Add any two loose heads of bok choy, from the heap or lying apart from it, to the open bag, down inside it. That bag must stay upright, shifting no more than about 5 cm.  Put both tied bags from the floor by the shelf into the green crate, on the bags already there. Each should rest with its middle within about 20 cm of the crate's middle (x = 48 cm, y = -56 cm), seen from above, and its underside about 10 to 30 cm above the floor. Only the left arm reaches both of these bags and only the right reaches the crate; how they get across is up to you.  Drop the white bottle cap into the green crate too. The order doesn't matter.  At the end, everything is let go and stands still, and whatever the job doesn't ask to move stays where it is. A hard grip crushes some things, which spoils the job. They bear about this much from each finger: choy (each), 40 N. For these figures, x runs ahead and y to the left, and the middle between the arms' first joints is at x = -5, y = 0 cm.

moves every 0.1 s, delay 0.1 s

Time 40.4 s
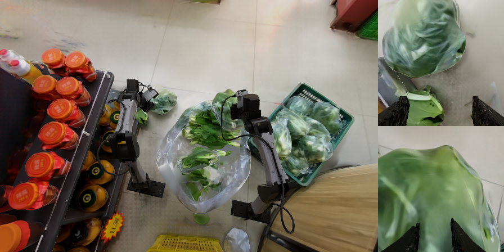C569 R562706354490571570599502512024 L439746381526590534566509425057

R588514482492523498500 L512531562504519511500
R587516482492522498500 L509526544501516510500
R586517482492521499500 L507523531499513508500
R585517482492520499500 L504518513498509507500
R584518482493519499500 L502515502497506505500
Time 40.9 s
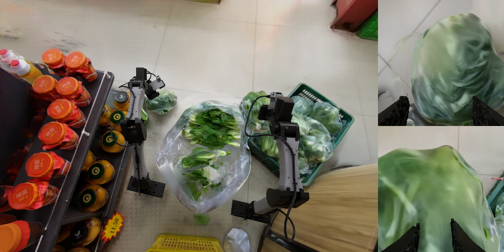C569 R595704350509571570599502486024 L443752401525590536553519417057

R582519483494518499500 L501513496496504504500
R580519486495516500500 L501511498497503504500
R579520490496515500500 L501510500498503504500
R579521496498514500500 L501510502499503503500
R580522504500513499500 L501510502499503503500
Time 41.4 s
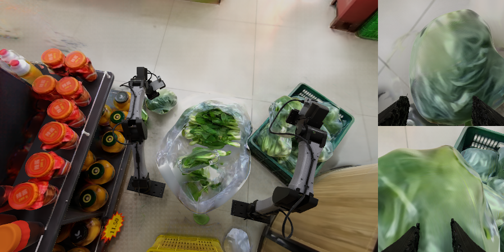C569 R631703341528571565592500460024 L443753400524591534550518415057

R583524512501512499500 L501509501
R585525515503511498500 L500504500
R586524515504511498500
R587523513504511497500 L500498501
R588521513505511496500 L500498501
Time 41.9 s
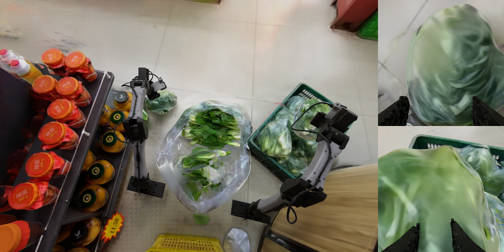C569 R664707338543567561582500442024 L443756400522592532547518414057

R580522513504510496500 L500498501
R572524513504509497500 L500498501
R552531514501506499500
R537537515499504501500
R522546515496502504500
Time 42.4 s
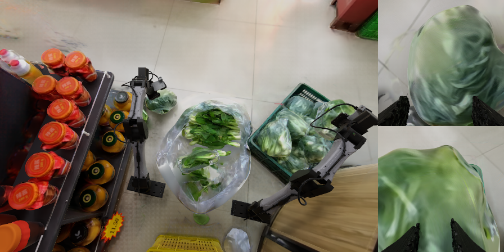C569 R693710337554561558573500431024 L443756401522592533547519414057

R515551515494501505500
R509554513493500506500
R506556510492500507500
R504547508493500506500
R502537507494500505500
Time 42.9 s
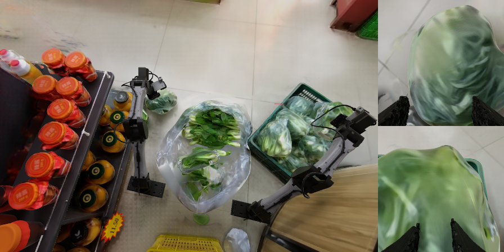C569 R698720340553564555572500431024 L443756401522592533547519414057

R501529506495500504500
R500529505495500504500
R500531505495500505500
R500533505495500505500
R500531504495500505500
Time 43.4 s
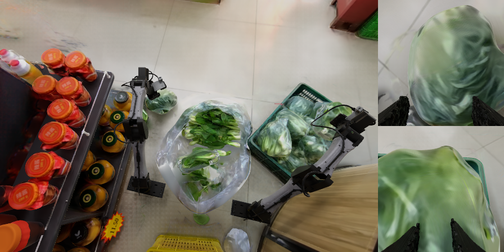C569 R699722341553564555572500431024 L443756401522592533547519414057

R498526502495500504500
R497526501495500504500
R496525500495500505500
R496524499495500505500
R495524499495500504500
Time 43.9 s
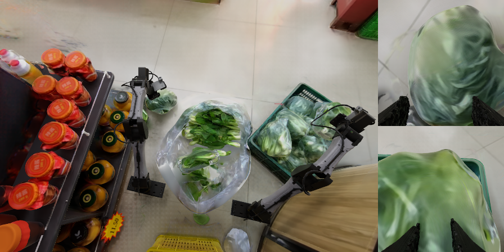C569 R700722342554563556572500431023 L443756401522592533547519414057

R495523498495500505500
R494523497494500505500
R494522497494500505500
R494521497494500505500
R494520496495500505500
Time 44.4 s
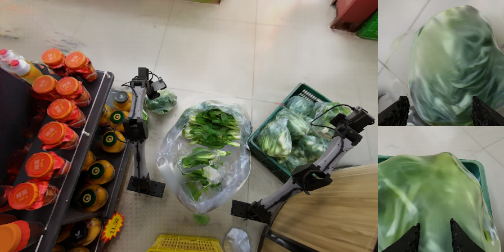C569 R701722342554563556572500431023 L443756401522592533547519414057

R494520496495500505500
R494520496495500505500
R494519496495500505500
R493518495495500505500
R493518495495499505500
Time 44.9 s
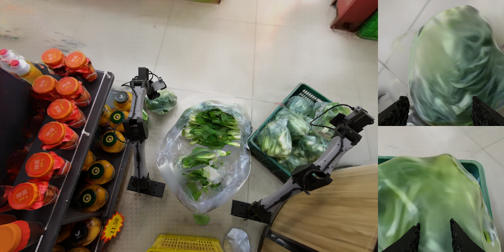C569 R701723342555563556572499430023 L443756401522592533547519414057

R493518495495499505534 L502510502499499499500
R493516495495499505534 L504520505
R493514495495499505520 L506532508498498500500
R497505496498499503500 L509539511498497500500
R493495490498500503500 L509536512
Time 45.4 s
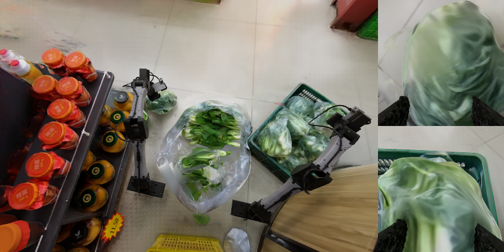C569 R700726342553565554572499430056 L444762401522593530548516414057

R489483486 L507528512
R480467477 L503519513503497501500
R471450469 L500515513504497501500
R454443465498496502500 L500519511503498501495
R446436469501494500500 L500524509502498501495
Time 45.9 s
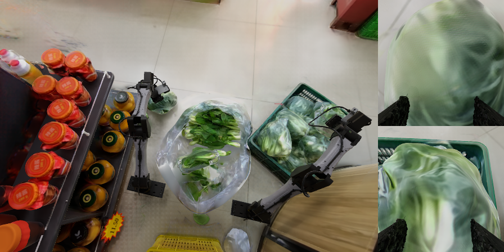C569 R694725338549571550572500431056 L446772403523593528548514414056

R433440479503489498500 L500519506502498501492
R424444489505485496500 L500514504501498501492
R419451494506483495500 L500509503501498501492
R421457496506483495500 L500505504502498501492
R424459496506484495500 L500505503501498501492
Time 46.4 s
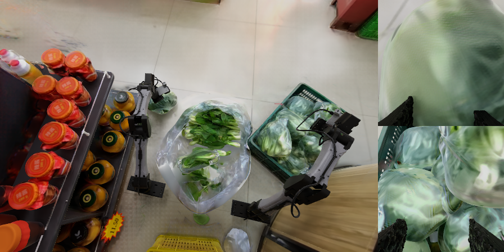C569 R662719331533580550583501444056 L447776404523593529549515414043

R426461496507484495500 L500506502501498501492
R426462495506484496500 L500504501500499501492
R425464494506485496500 L500504501500499501492
R426465494506485496500 L499501501501499501492
R425469492505486497500 L498501502501500501492
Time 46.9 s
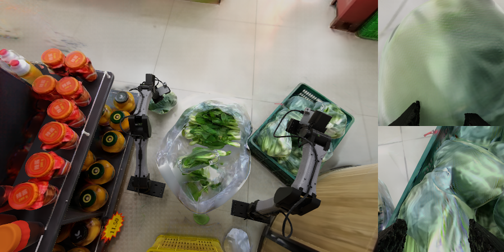C569 R627717331518583553594501466056 L447777404522593529549515414029

R428470492505487497500 L499500502501500500492
R430471492505488497500 L499500502501500500492
R440472492505492498500 L499500502501500500492
R450473493505495498500 L499500502501500500492
R469473494507499498500 L499500502501500500495
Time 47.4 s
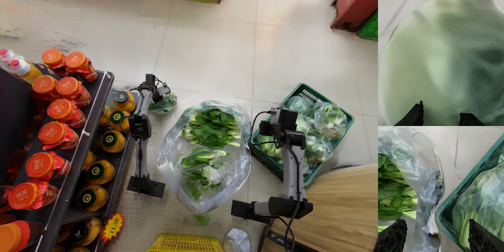C569 R591716330501587550600502494056 L447777404522593529550515414024

R482470497509501498500 L499500502501500500506
R498468501511504498500 L499490501
R507467503512506497500 L500481501
R511466504513507497500 L504469497
R511466505513506498500 L509456494
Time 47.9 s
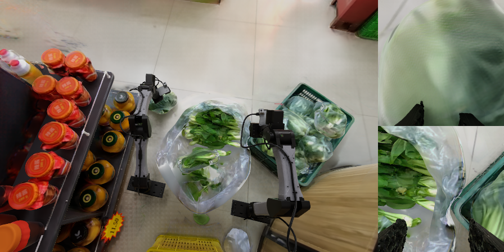C569 R581717328499589546600502499056 L447777404522593529550515414024

R511466505513506498500 L512449491
R511466505513506498500 L515441491
R510467506513505498500 L514442493504502499500
R507473507511503499500 L512442495504502499500
R505483508508502500500 L510442498506502498500
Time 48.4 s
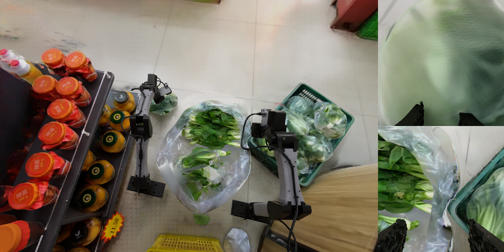C569 R583712327502586551600500496056 L449777402519595525551512415024

R503494508504501500500 L508442500507502498500
R502501506 L506442502508502497500
R502502504 L506442502508502497500
R501503502 L506443504508502498500
R501504501 L505445508510502497500
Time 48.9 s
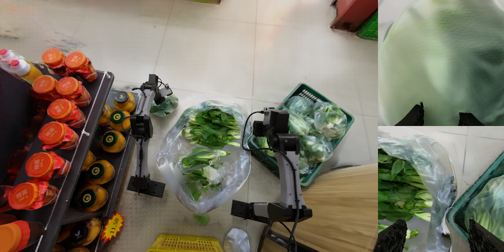C569 R583708329503583556600500495056 L450777398519596520551508414024

R500504501 L504447514512501497500
R500504501 L502453517513501497500
R499504501 L502465516511501498500
R499504500 L501481511507501498500
R499504500 L500498506503500499500
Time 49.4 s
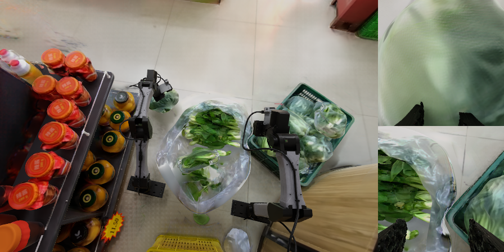C569 R584708329503583556600500495056 L451762400521594528550514415024

R499504500 L499509503
R499504500 L498511503
R500504500 L498511502
R499503500 L498511502
L499511502
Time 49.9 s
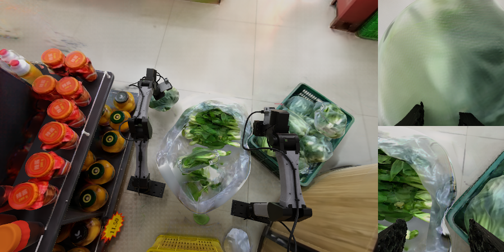C569 R584708329503583556600500495056 L452761401522593530550516415024

L499510500
L500509499
L499509499
L499509498
L499508498
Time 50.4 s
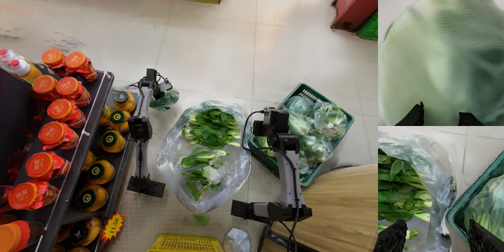C569 R584708329503583556600500495056 L452761402522593531550517415024

L500508498
L500506499
L500505500
L499505500
L507504494499493500500
L515505489498487500500
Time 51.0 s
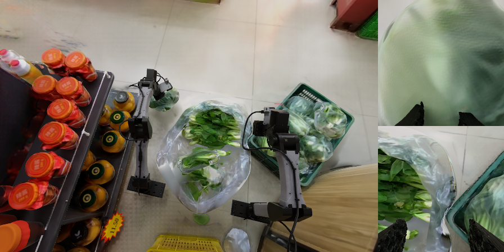C569 R584708329503583556600500495056 L452762401522593530550516415024

L524501478497475499500
L535479472500466499500
L532452471506459498500
L524437472510454498500
L504439465510450498500
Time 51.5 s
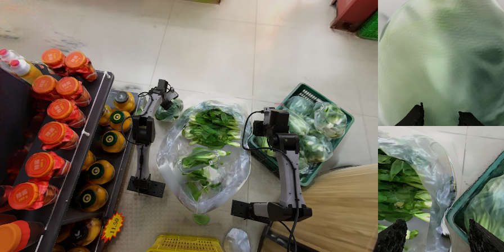C569 R584708329503583556600500495056 L462774387513597522572506431024

L486446460509447499500
L475457453507446500500
L470465450505445501500
L471472449506445501500
L476476447506447501500
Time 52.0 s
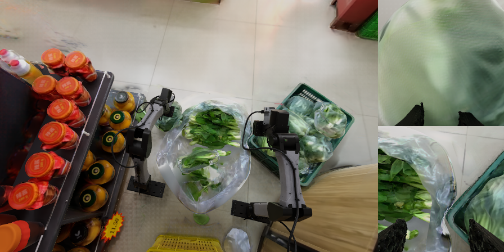C569 R584708329503583556600500495056 L461762366502596527598504480024

L479480444507448501500
L478483444507448501500
L475490442507447502500
L472496441506447503500
L471503442505449505500
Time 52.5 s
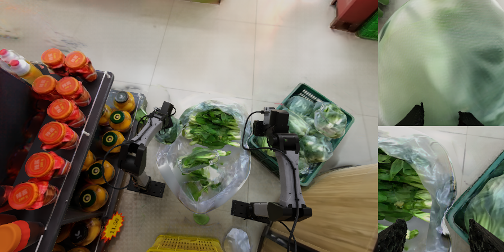C569 R584709329503583556600500495056 L458761342491596525591498542024

L471508444505451506500
L473513456505461507500
L474516467504469509500
L477518483505479509500
L480519494506486510500
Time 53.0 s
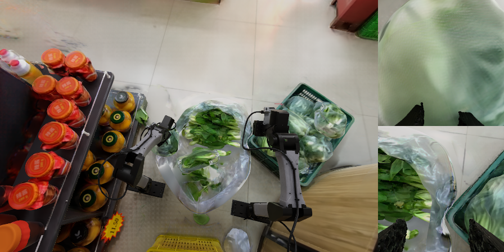C569 R584709329503583556600500495056 L455769326484597518568497574024

L482521499505491510500
L483524498503494511500
L482519496501496512500
L480512493499497513500
L479507490498497513540
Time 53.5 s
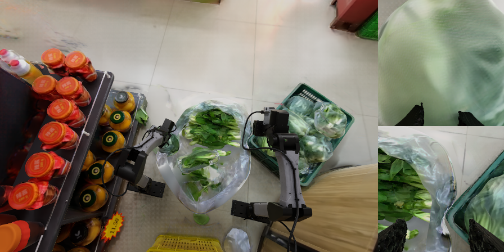C569 R584709329503583556600500495056 L455775328486596523562490578024

L479507489497497513540
L478508484495497513534
L478510479493497513513
L480510479492497512507
L483510479492498510500
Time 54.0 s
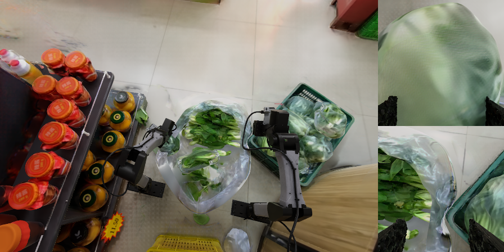C569 R584709329503583556600500495056 L454775330482594528561488579074

L486508481492499508500
L490506485493500506500
L494503491496500503500
L498501495
L499501496
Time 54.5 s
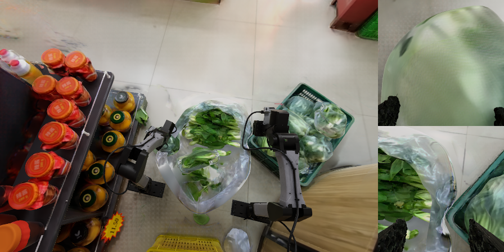C569 R584709329503583556600500494056 L451777327475594524560496580074

L498501496
L499501496
L499501496
L499501496
L499501496
L499501496
L499501497
L499501497
L499501497
L499501497
L499501497
L499501497
L499500497
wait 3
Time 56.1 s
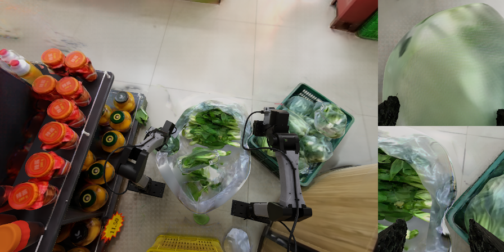C569 R584709329503583555600500494056 L450777325474594522560498580074

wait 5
L501499501
R490504499500498500500 L504488499
R479508499500495500500 L508477497
R461514498501492500500 L509463496
R446513500504489500500 L512451501
R435512501508487501500 L507436504505502499520
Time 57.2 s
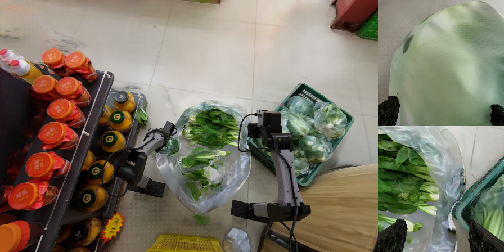C569 R576716327499587550600500502056 L450773322472594518561503579074

R432508503511487501500 L500427503506504499520
R431505505513488502500 L484423494509511501511
R429501507514488503500 L470423486511518504500
R429502509514489504500 L458425480512524507500
R428507510512489504500 L451427479512527509500
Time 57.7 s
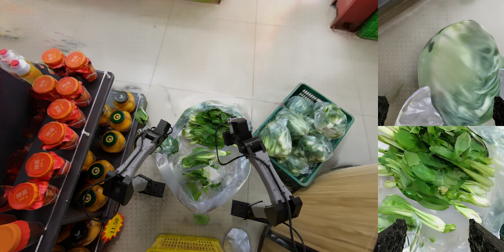C569 R546727323487586549597500526056 L446747315475593526568498573094

R427515511510489503500 L450430479512530511500
R426520510508489503500 L452429481512532511500
R425520509508488504500 L459429486514533509500
R425517509509488505500 L465430489514534508500
R423514510509488506500 L477442497513533507500
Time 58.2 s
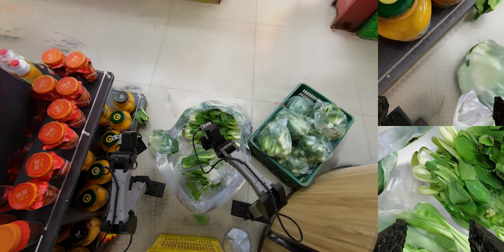C569 R516740322476585547589500546056 L422724300475588540582498557094

R419509512510487507500 L487449505513532507500
R415504513511486508500 L498463515512528506500
R413502512511485509500 L503470521513523506500
R412503509510484508500 L502475524512517506500
R412506507508483508500 L498476524513511506500
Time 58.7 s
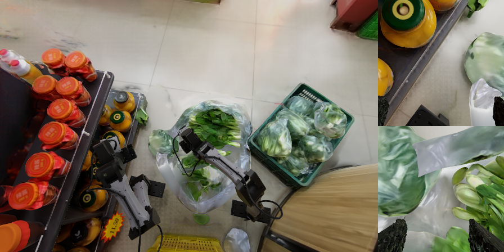C569 R488753322466583544579500561056 L417715293484588546592497538094

R419506505508483508500 L495475524513507506500
R425505503506484508500 L493475523513505507500
R441500502505486507500 L492477522512504506500
R451496503505489507500 L491481519511502506500
R469492501504492505500 L491486516509501505500
